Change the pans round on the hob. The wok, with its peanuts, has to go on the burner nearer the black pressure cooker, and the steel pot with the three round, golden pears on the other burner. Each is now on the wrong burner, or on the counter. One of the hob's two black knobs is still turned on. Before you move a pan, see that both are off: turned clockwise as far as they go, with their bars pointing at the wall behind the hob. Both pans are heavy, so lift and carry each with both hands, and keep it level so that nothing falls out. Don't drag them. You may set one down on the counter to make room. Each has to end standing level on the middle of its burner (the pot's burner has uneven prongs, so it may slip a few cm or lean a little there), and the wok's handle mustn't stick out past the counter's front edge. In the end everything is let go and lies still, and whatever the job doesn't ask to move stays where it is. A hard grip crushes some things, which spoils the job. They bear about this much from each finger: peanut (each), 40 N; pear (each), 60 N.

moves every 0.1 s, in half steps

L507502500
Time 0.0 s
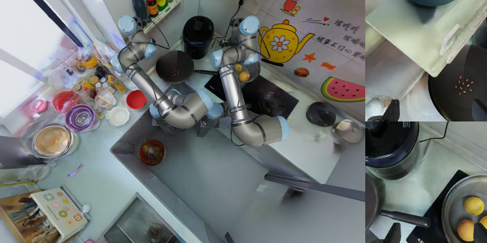C575 R572695429502588548600500496088 L435694433501588548600499500087

L523508501498500499500
L548516504496500499500
L575526503494500498500
L597532500493502500500
L612536496
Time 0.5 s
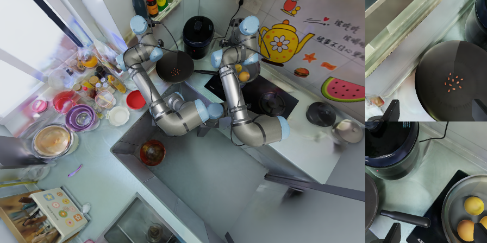C575 R572695429502588548600500496088 L450699433501590545600499500087

L622536488496500502500
L627536480
L627534473
L622532467502500501500
L614528461504500501500
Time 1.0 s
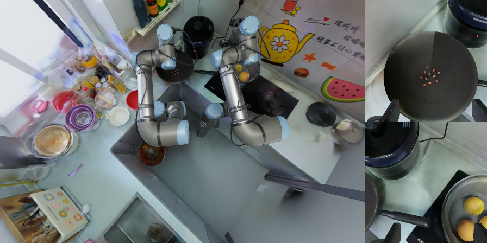C575 R572695429502588548600500496088 L479707427500590544600500500087

L600522459507500500500
L584518462507500500500
L562512469
L538508480503500499500
L516504491
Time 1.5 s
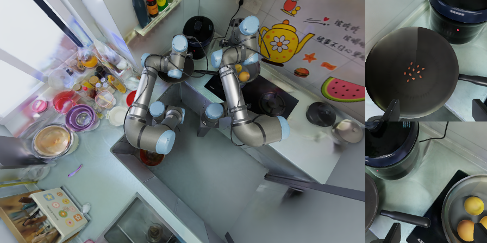C575 R572695429502588548600500496088 L494710420500588547600500500087

L504502498
hold
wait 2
R509508494499506502500
R536534479495520504500
R574570451490540510500
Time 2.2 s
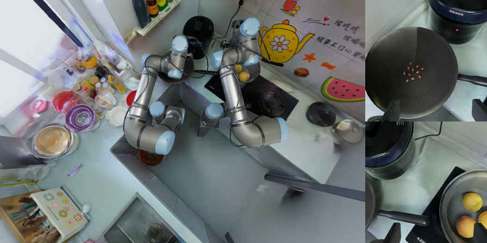C575 R576699427504589546599502488088 L494710420500588548600500500087

R604604421486560517500
R620628391485576522500
R621646365484586523500
R611658343483594525500
R591660330485598526500
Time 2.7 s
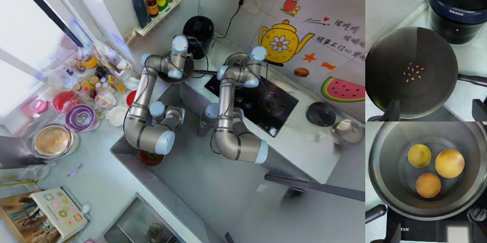C575 R602730398512595529571512430088 L494710420500588548600500500087

R565654329486596527500
R541640339489588524500
R520620361491576520500
R505592392494558515500
R500556432498536511500
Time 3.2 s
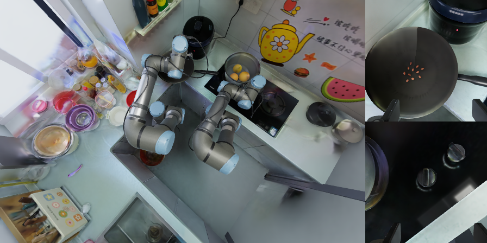C575 R609758366509599514516513402088 L494710420500588548600499500087

R499524470499516504500
R500506493
hold
hold
hold
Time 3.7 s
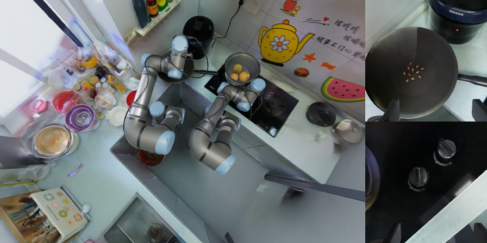C575 R609760364508599514511513401088 L494710420500588548600499500087

R505510506499498502460
R511518512499498502460
R514526515498496503460
R514526515497496501462
R514526515497496501477
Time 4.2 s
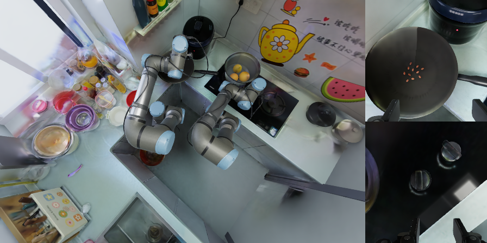C575 R612764367507599513513512402039 L494710420500588548600499500087

R514524515499498502487
R509516508
R509518508499498502500
R511520512499496502500
R516526516
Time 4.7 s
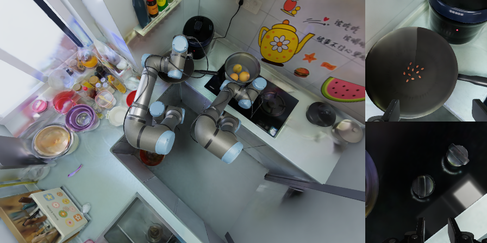C575 R614769370506599512515511402032 L494710420500588548600500500087

R514524515498496503500
R514524515
R514524515498496503500
R513520513
R511520512499496502500
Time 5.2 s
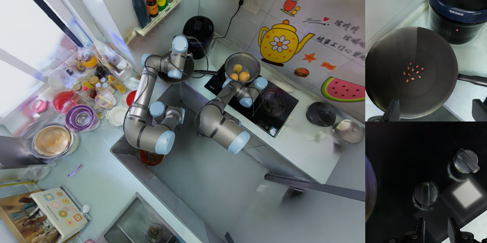C575 R618775373503599511517510402032 L494710420500588548600500500087

R513520516499496502500
R514524515
R514522515499498502500
R513520513499498502500
R511520512
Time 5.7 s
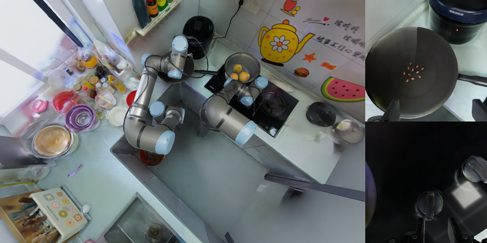C575 R620780376502600509520509402032 L494710420500588548600500500087

R509512508
R505510506500498500500
R504512505
R504516508
R504516505
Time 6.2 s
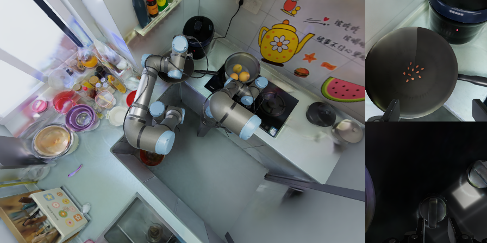C575 R622783377501600509521509403032 L494710420500588548600499500087

R502514504
R502512504
R502512504
R502510504499498502500
R502510501
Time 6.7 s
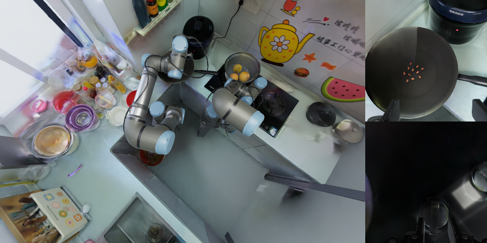C575 R622786378501600509521509403032 L494710420500588548600499500087

R502504501
R502504501
R501506503
R501508503
R499506502
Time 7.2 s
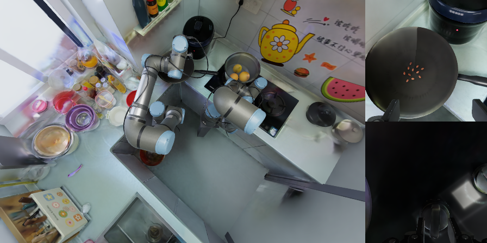C575 R623787378501600509521508403032 L494710420500588548600499500087

R500506500
R500506500
R500506500
R499506502
R499506502
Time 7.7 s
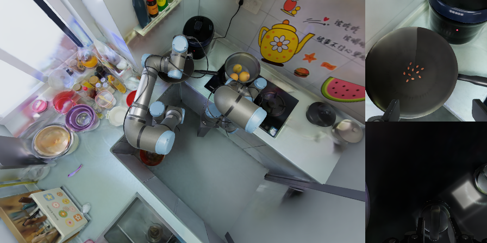C575 R623788378501600509521508403032 L494710420500588548600499500087

R499506502
R500504500
R500506500
R499506502
R499504502
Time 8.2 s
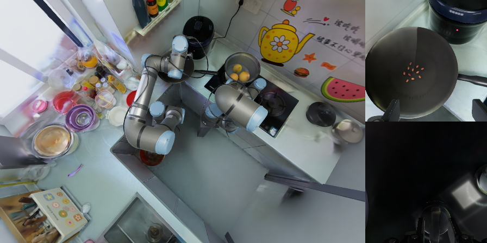C575 R623790378501600509521508403032 L494710420500588548600499500087

hold
hold
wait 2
R500500500500500500485
R500500500500500500485
R500500500500500500487
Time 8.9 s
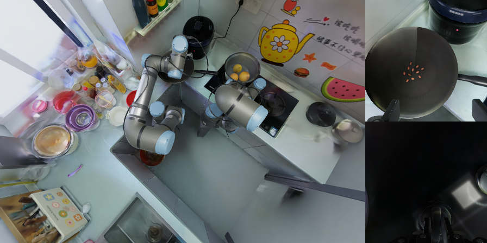C575 R623790379501600509521509403017 L494710420500588548600499500087

hold
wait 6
R500500500501540503500
R500500500500580507500
R500500500500608510500
R500500500500608510500
